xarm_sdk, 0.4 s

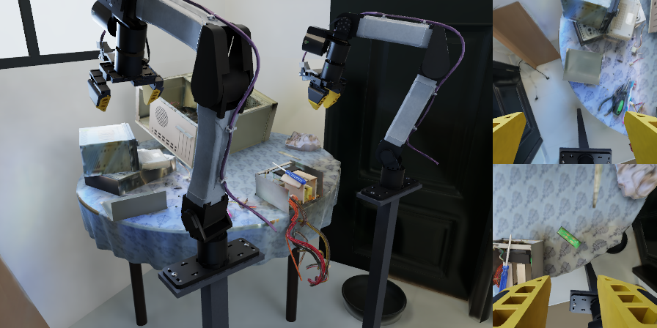R 209 -218 238, 28 4 -96, 7 -100 -2, 42. L 271 359 308, 45 0 -89, 4 -100 1, 93. Camera -597 677 490, 75 -57 -35, -61 -80 0
right.set_servo_cartesian([208.6, -217.9, 237.6, -178.7, -16.1, 3.5])
right.set_gripper_position(384)
left.set_servo_cartesian([270.8, 358.5, 308.4, 179.1, -26.8, 2.5])
left.set_gripper_position(850)

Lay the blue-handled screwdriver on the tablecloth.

right.set_servo_cartesian([160.4, -108.5, 178.1, -179.7, -8.8, -8.1])
right.set_gripper_position(378)
